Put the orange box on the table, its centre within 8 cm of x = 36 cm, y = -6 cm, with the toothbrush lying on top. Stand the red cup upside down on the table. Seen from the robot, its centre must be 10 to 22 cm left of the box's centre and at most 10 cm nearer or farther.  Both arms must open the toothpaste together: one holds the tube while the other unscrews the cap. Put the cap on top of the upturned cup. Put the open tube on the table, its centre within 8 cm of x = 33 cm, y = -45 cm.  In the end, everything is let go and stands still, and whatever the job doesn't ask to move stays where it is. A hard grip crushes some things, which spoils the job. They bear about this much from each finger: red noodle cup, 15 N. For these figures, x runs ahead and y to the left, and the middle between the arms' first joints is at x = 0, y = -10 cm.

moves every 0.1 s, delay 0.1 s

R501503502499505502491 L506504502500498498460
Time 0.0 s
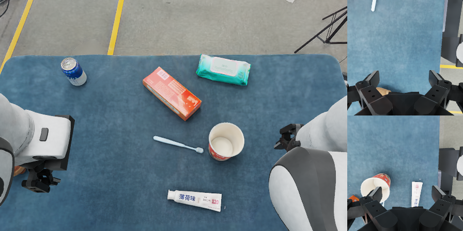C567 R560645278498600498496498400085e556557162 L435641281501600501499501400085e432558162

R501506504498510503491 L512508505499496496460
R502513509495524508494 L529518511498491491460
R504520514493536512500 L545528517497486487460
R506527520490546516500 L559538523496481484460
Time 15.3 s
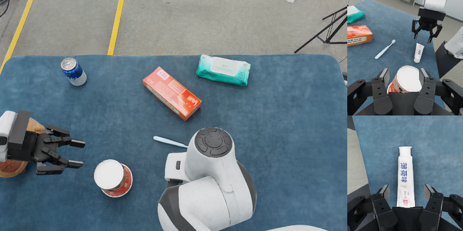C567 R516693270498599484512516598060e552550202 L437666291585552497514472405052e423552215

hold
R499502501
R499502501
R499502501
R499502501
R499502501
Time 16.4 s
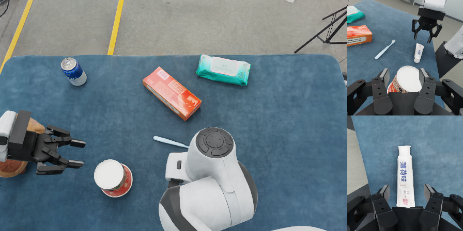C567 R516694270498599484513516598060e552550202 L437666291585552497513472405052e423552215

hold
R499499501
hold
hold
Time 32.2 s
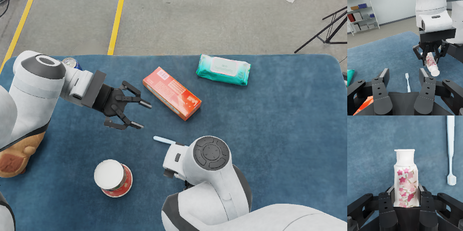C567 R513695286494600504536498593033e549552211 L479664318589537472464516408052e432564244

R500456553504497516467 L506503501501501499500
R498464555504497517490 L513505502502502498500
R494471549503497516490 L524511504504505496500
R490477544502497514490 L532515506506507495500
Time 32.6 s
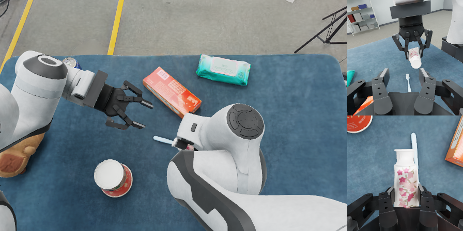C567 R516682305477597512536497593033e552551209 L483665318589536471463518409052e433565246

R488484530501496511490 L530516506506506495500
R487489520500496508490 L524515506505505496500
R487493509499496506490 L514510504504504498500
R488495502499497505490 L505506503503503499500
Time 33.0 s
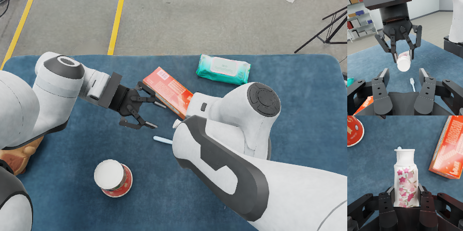C567 R515679312472595513536497593033e552552212 L490668319589534469460522411052e434567249

R489495498499497504490 L501502502503502499500
R490495496499497504490 L500501501503501499500
R490494496499497503490
R490494496499497503490
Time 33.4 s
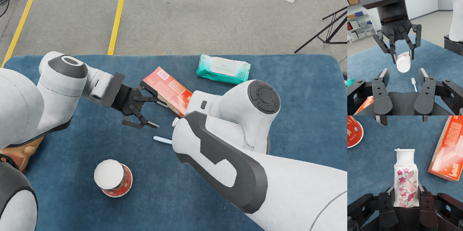C567 R515680312471595513535498594033e552552213 L491669320589534469460523411052e435568250

R491494496499498503490
R494495497
R497496498
R500497498
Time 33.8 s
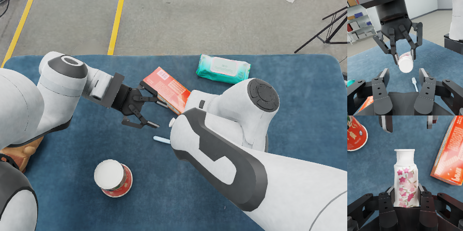C567 R512679312469594512533500594033e552552213 L491669320589534469460525412052e435568250

R501497498
R501498498
R501498498
R500499498
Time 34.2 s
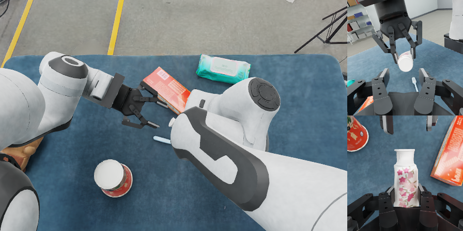C567 R512678312468594512533500594033e552552213 L491669320589534469460525412052e435568250

R501500498
R501501498
R501501498
R501501498
hold
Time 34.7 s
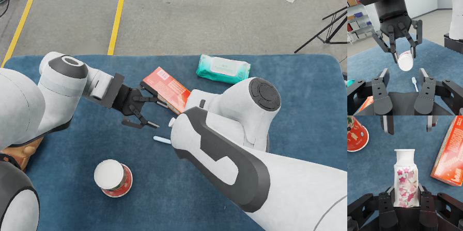C567 R512678312468594511533500594033e552552212 L491669320589534469460525412052e435568250

hold
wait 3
L506500495499501500500
L513501490499502499500
L521503486
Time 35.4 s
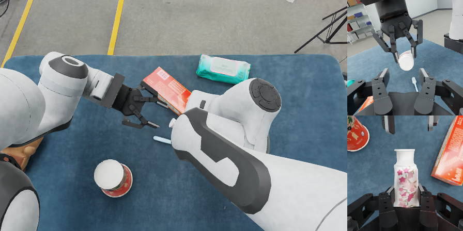C567 R513678312468594511533500594033e552552212 L492669319589534468459525412052e436568250

L526506484
L523506486
L518507490
L511506495501500500460
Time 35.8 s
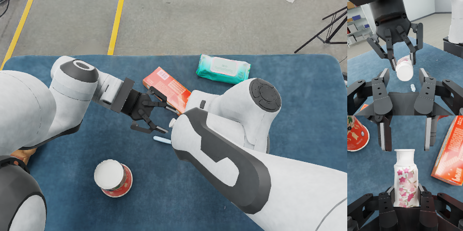C567 R513678312468594511533500594033e552552212 L499670315588532466458524413050e438568250

L505505498501499501460
L502504500501499501460
L501504500501499501461
L501504500499498502470
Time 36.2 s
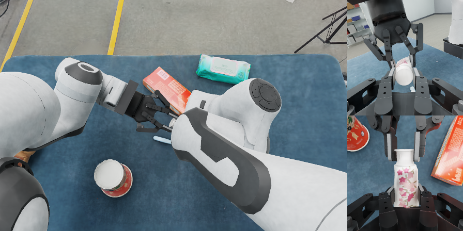C567 R513678312468594511533500594033e552552212 L500670315588531465457524413027e438568250

L501504500497497503473
L501503500484493508473
L501503501472488513473
R499499502 L500502501455483519490
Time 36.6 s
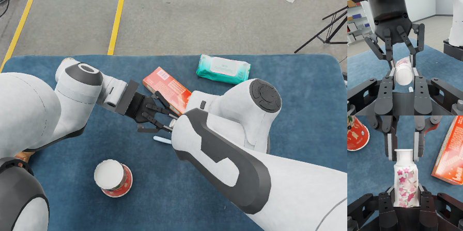C567 R513678311468594511534500594033e552552212 L500671315589531466462506408027e438568250

R499499502 L500502501444479524490
R499499502 L500501501436476527490
R499499502 L499501501432475528490
R499499502 L498501501433475528490
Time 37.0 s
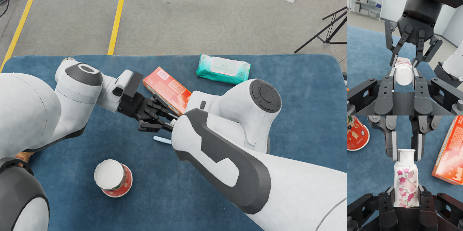C567 R513678311468594511534500594033e552552212 L500671315589531467484452414027e438568250

R499499502 L498501500449482521490
R499499501 L497500500448482522490
L497500499443480523490
L497499499435478526490
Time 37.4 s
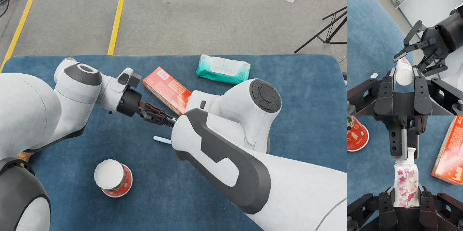C567 R513678311468594511534500594033e552552212 L499671316589531468514413452027e439568250

L497498498431476527490
L499498497431477527490
L500497497448483520490
L500497497447483520490
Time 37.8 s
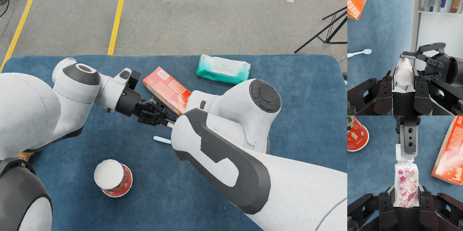C567 R513678311468594512534500594033e552552212 L498671317589533469539410518027e439568250

L501496497442481522490
L501496496443481521490
L502496496447482519490
R506502498 L496493499462488513490
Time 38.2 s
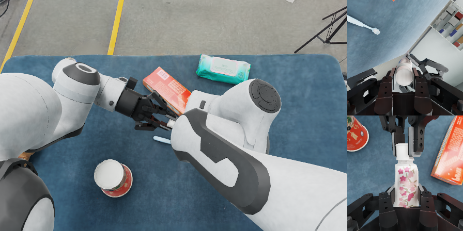C567 R513678312469594512534499594033e552552212 L498672317589534469545445570027e440568250

R512504495 L490490501476493508490
R531512487499501499490 L479487500489499507490
R550519479498504498490 L470485498497503507490
R568526470496510495490 L463485486506510514490
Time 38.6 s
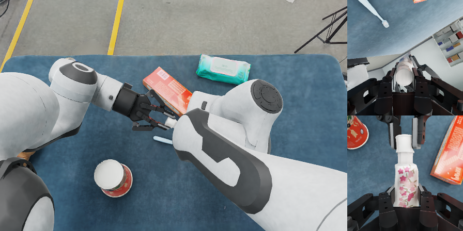C567 R520681310470595512534499594033e553552212 L493671317588537469546456577027e439567247

R577530463494514493490 L460484476512514519490
R579531458492516491490 L459484467518518524490
R577531456492518490490 L460485462523519526490
R575531456492520489490 L459487457525520527490
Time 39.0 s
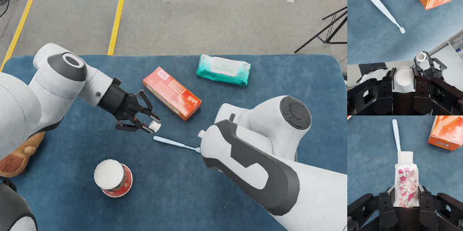C567 R540688303479597510545500589033e556551211 L482669312573557463565457563027e437562239

R574531457492520489490 L458488454526520526490
R573531457492521490490 L456493453527520526490
R572530458492521490490 L455497453527520526490
R564534462492519491490 L455503454527520526490
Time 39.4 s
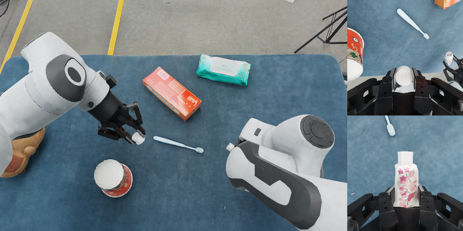C567 R562696293491599507560500580033e559551211 L471668302547582468586466537027e435553220

R555539467493516492490 L456507454527520525490
R537543476494512495490 L459511456526519524490
R524545482495509496490 L460513458525517524490
R513541488496506498490 L465511464522514521490
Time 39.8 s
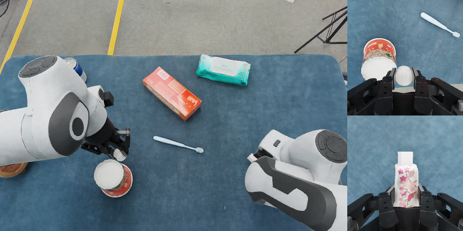C567 R576705286498600504569498572033e561553217 L458673289515598484599486507027e430550199

R508536491496505499490 L469508470520511518490
R505529493497504499490 L476503479515507512490
R504523495497503500490 L482500487512504509490
R504517496498502500525 L487497494508501506490
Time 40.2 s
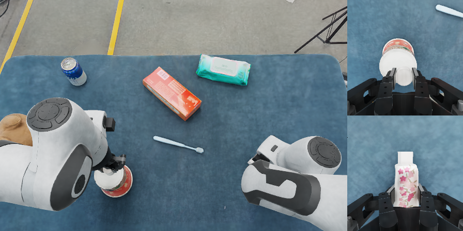C567 R576712285500600503571499571033e561555224 L453676282504600496600496496027e428551188

R504512496498502500525 L490496498506499504490
R505507496498502500525 L492495500504498503490
R504504495498502500518 L493496501503498503490
R503489494498501500510 L494496502503498503490
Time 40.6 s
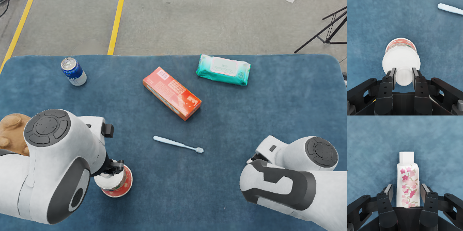C567 R576712286500600503570498571057e561555224 L452676282503600498600497496027e428551185

R502474493 L494496502503498503490
R491459496497500501500 L495496501503498503490
R479449498497499501500 L497497500
R456458506497495501470 L498498500
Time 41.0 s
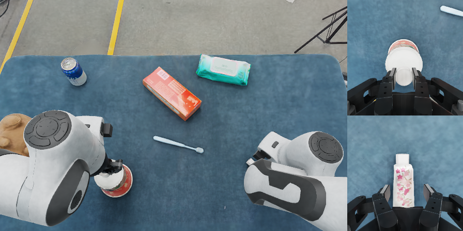C567 R574701289500600504568497574057e560553216 L451675282500600500600500497027e428551183

R438471512497492501470
R423488517496489500473
R416501520495488499482
R415509523494487499490
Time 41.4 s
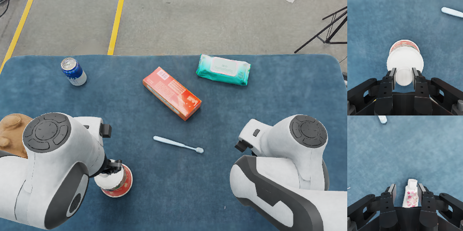C567 R550693297499600506556495583029e557552211 L451675282500600501600500498027e428552182

R417513527493487499500
R419517530493487498500
R420518532493488498500
R428519530493489498500
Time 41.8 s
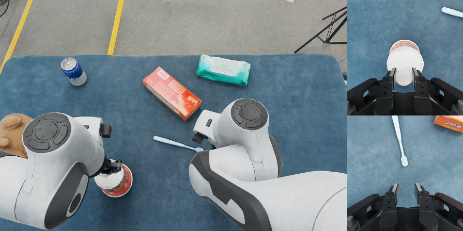C567 R527693304498600506542496590028e551553218 L451675282500600501600500498027e428552182

R436519528494490497500
R452519523494492497500
R464518518494495497500
R481517511494498497500
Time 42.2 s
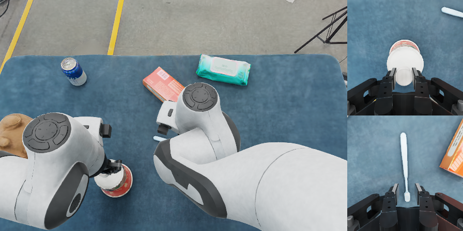C567 R506694312498600504530497595028e545557227 L451675282500600501600500498027e428552182

R492516506495500497500
R501515501495501497500
R505514497495502496500
R506513495495502496500
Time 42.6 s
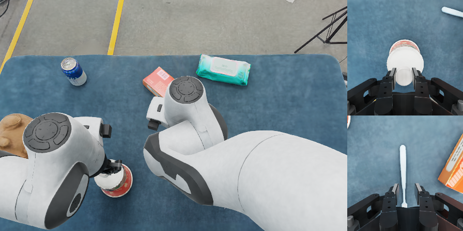C567 R503695314498600504528497596028e544559230 L451675282500600501600500498027e428552183

R506512495496502497500
R506511495496503497500
R506511495496503497500
R505510496496503497500
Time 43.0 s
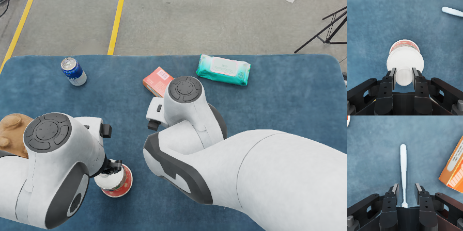C567 R504696314499600502529498596028e543559231 L451675282500600500600500498027e428552183

R504508498497502498500
R503504500
R502501501
R501499501
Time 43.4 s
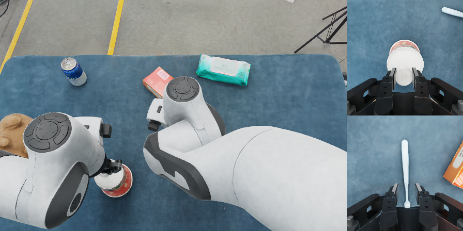C567 R505698313501600499531500595028e543560233 L451675282500600501600500498027e428552183

hold
hold
hold
hold
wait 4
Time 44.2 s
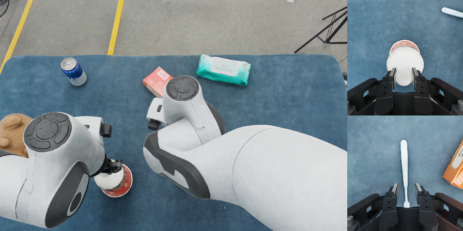C567 R504698313501600499531500595028e542561233 L451675282500600500600500498027e428551184

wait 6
R498507500 L501508499
R495515500500499500500 L501516498
R492529501 L501523499
R489541503 L501528499
R490544506 L501526498
R492543508 L501523498
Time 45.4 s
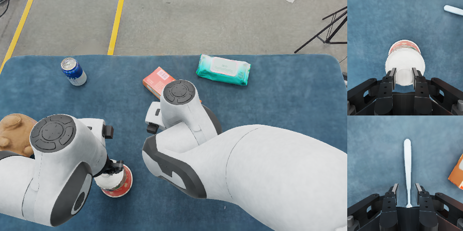C567 R503705311502600498530501595028e541563236 L451681282500600500600500498027e429551188

R494534510 L501516498
R495526512503500502500 L501512499
R495519512503500502500 L501507499
R495515511503500502500 L501505498
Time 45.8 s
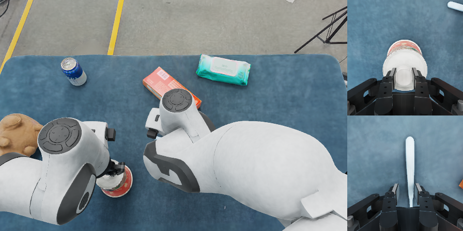C567 R503712311502600498530502595028e539566241 L451685282499600499600501498027e430550192

R495512510 L501503498
R495511509 L501503498
R495509509 L500503498
R495509509 L500503498
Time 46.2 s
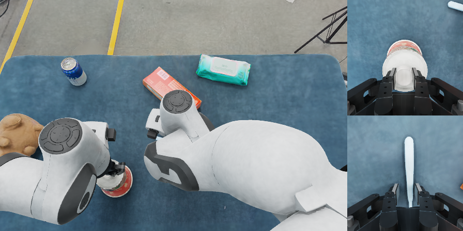C567 R503713312502600498530501595028e539567242 L451685282499600499600501497027e430550193

R495508509 L500502498
R495508509 L500501498
R496508507
R498506505
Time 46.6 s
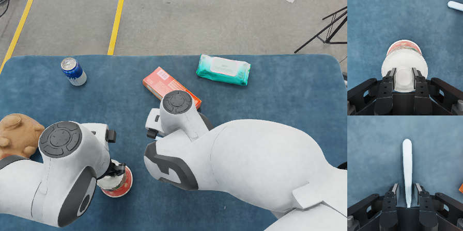C567 R502714313501600500530500596028e538568243 L451686282500600500600500497027e430550193

R499503503
R499502502
R499502502
R499502502500500500472 L500498500500500499514
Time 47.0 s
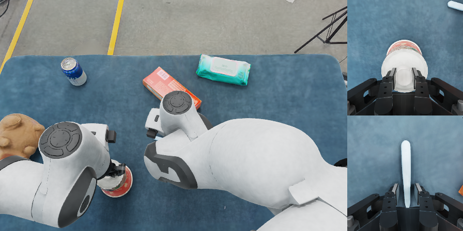C567 R502715313501600500530500596028e538568243 L451686282500600500600500497027e430550193

R499502502500500500472 L500498500500500499514
R500500501500500500475 L500496499500500499514
R502498499500500500483 L500494499499500499507
R502495498500500500489 L500479499
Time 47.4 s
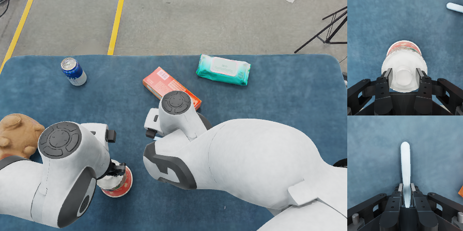C567 R501714314501600500529500596011e538568243 L451685282500600501600500497041e430550191

R503493498500500500489 L500466499
R502477497500500500489 L502456507501504499500
R502461497 L505452516504508498500
R502439501499501500490 L509464529507515496540
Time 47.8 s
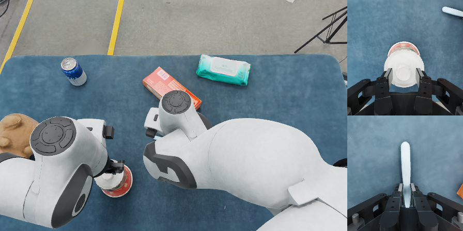C567 R501711315500600502529498596011e539566241 L452674286501600506600499494043e428551185

R503421503498503499490 L512478538509521495540
R501424518498508500490 L515494546510524494540
R500434531498512500490 L517505552511525494531
R499457548497517500490 L518516556511526494523
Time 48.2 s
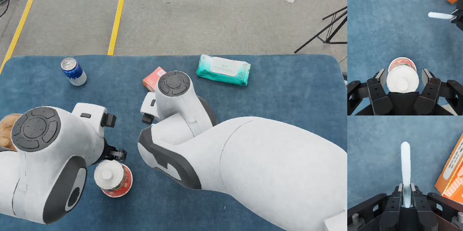C567 R500694323501600504535496594011e540564237 L455669296508598517597496474071e427551186

R498477560496520501490 L518524558511526495514
R496492570495522501490 L516529557510524496505
R493501576495522501490 L514531556510523497500
R491504574495521501490 L512530551509520498500
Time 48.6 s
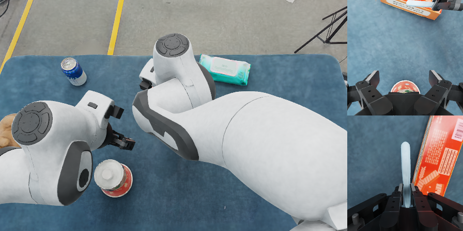C567 R499688342502600504553495585011e539569243 L460673309521594526587494452085e428550200

R489503570495520502490 L510529547509518499500
R489504556495516502490 L509527544508517500500
R489504544496513502490 L508526543509517501500
R491502526496508502490 L507523540508514501500
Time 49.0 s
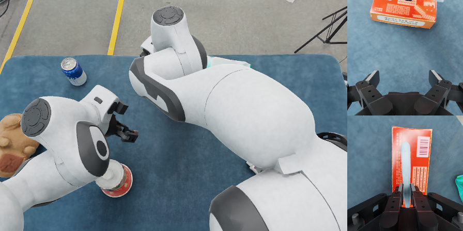C567 R498691361502600504567496574011e535580255 L463680319530590530578495438085e435552214

R493500512496505502490 L506520536506512501500
R495495502496502502490 L505515527504509502500
R497491497496501502490 L506511519502506501500
R498489495496501502490 L506507513500504500500
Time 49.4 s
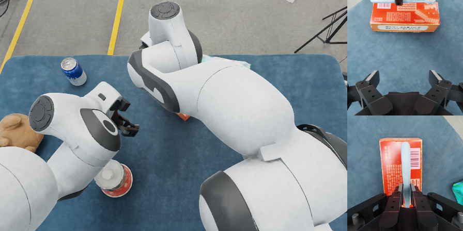C567 R496694366502600504570496572011e534586259 L463683325531589533573500432085e440554221

R498488493495501502490 L506506509500503500500
R498489493495501502490 L506505507499503500500
R499490494496500502490 L506505506499503499500
R500493496 L505505506
